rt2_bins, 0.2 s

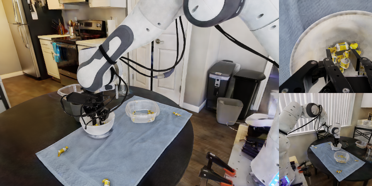R 674 144 46, 0 1 -100, 98 18 0, 36. Camera 130 571 502, 53 -74 -41, -82 -58 -1

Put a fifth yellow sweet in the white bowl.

0 128 128 134 128 128 128 151
